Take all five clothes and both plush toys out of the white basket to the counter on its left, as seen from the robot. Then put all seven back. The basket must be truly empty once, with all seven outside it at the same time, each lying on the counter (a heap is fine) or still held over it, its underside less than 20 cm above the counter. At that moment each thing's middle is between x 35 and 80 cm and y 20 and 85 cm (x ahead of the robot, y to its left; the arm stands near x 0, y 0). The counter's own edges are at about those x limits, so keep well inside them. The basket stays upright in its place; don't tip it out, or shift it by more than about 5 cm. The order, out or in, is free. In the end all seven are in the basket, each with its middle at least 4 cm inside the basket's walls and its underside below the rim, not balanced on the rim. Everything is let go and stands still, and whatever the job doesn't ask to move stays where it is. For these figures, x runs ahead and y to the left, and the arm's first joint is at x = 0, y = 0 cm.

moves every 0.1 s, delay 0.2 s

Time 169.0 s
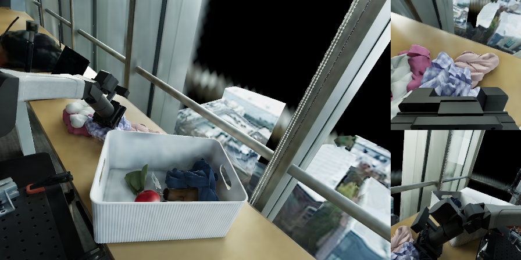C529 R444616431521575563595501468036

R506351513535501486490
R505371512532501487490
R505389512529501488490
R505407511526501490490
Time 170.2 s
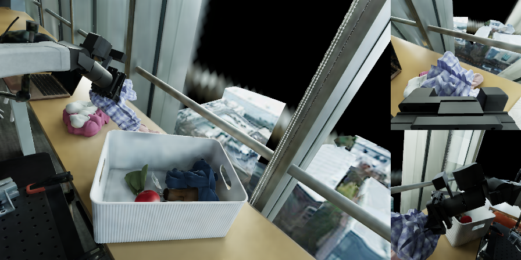C529 R444586433526557578595501468036

R502461507512500495490
R502483506506500497490
R502501505
R501510502
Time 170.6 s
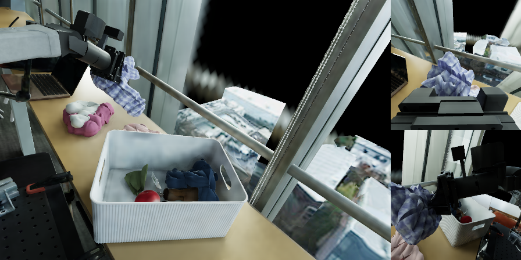C529 R445566435529541587595501468036

R500512502
R500513501
R500513501
R501512501
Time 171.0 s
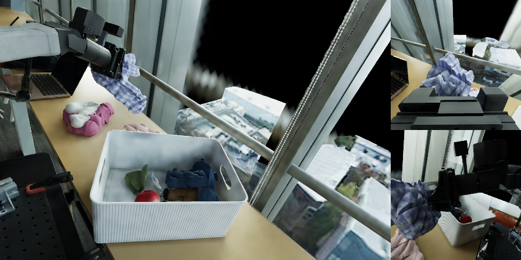C529 R445566435529540587595501468036

R501512501
R501512501
R501511501
R501508500
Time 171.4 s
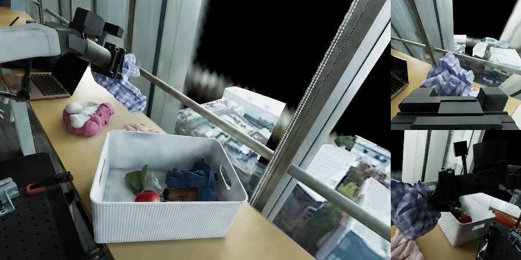C529 R445566435529540587595501468036

R500504499
hold
hold
hold
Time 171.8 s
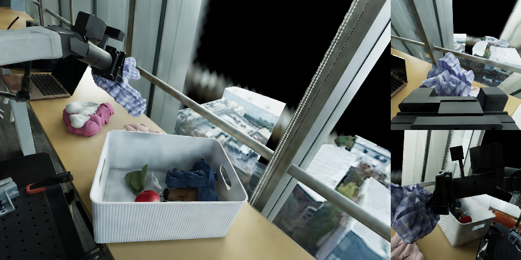C529 R446569435529542586595500468036

R502494491499502501490
R504489484499503502490
R508475467498507504490
R513461450498511506490
R525447430500517508490
R534434417503522508490
R543439412504527508490
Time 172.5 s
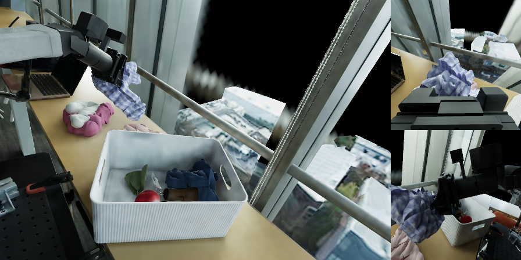C529 R448569429532548582593501463036

R548456412503529510490
R551482418500530512490
R553501422498530513490
R551512426498530514490
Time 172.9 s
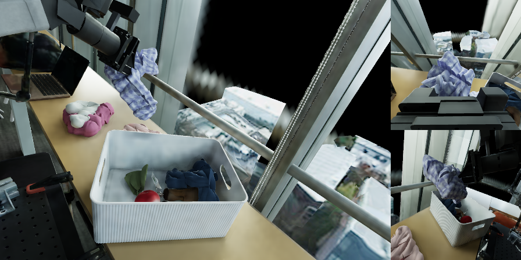C529 R467549402553546572578508438036

R548512427499530514490
R536526438497528516490
R525543448494525519490
R510565465490521523490
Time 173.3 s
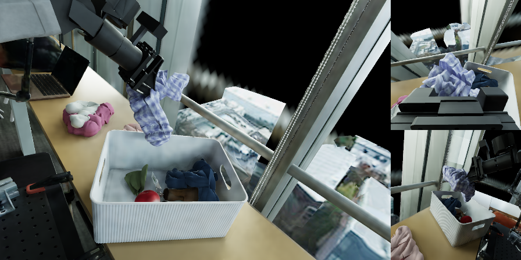C529 R485554383564555553557512419036

R501585477486517526490
R495595486484513527490
R493593488484511525490
R493582490486509521490
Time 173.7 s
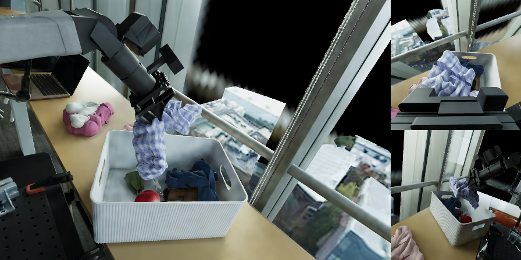C529 R492571371562571533537511408036

R495572492488507517490
R497563494491506513490
R498559495492505511490
R499546495495504507490
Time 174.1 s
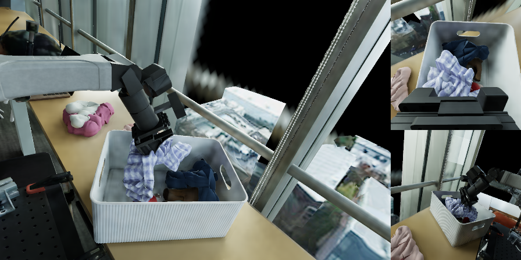C529 R491599371547587517531502405036

R499538496497504505490
R499530496498504504535
R499523499500503503535
R500517501501503502534
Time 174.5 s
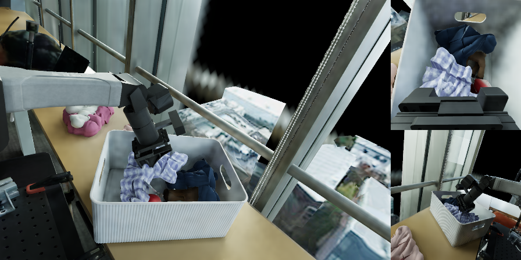C529 R490608369544589512530499404036

R499515500500503502513
R498513498500503503500
R497513497500503503500
R497513497500503504500
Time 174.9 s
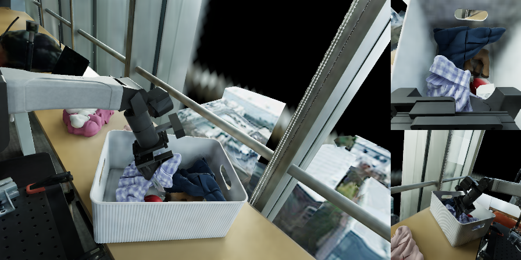C529 R491609370544589513529499404071

R496512497499503503500
R498508498500502503500
R498506498
R498505498
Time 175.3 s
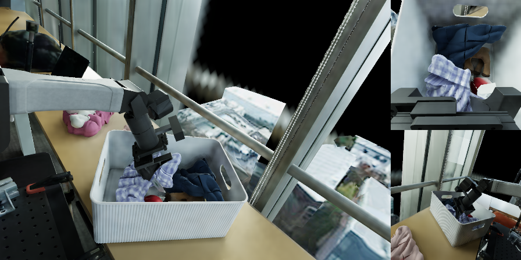C529 R491611370544589512527500404071

R498503498
R498502499
R498501500
R498501500
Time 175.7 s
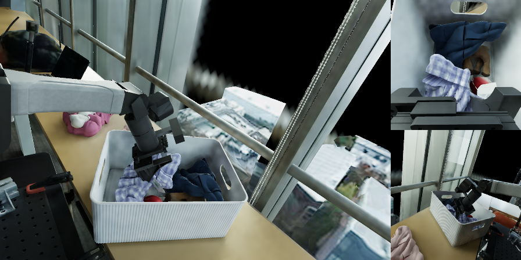C529 R491612369543590511526500403071

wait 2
R497491499
R496482499
R493459499502499497500
R492438499505498494500
